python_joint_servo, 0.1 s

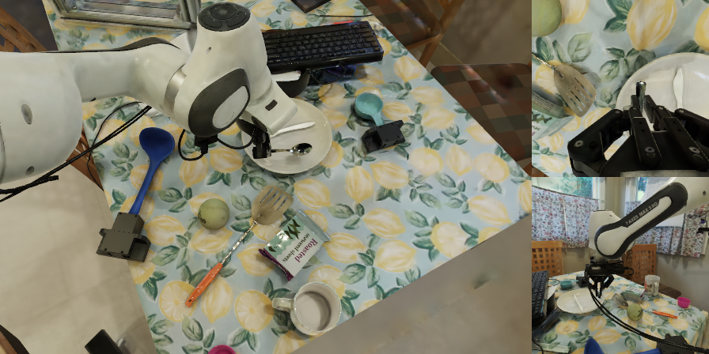R joints 24 51 -22 -78 13 132 52, 756 79 78, 10 -11 -99, 74 67 0, 10. Camera 462 -176 717, 34 29 -89, 66 -75 0
arm.servo_j([0.423, 0.895, -0.389, -1.365, 0.221, 2.311, 0.908])
arm.gripper.move(0.010)

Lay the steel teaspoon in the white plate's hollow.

arm.servo_j([0.365, 0.963, -0.333, -1.271, 0.194, 2.338, 0.712])
arm.gripper.move(0.000)
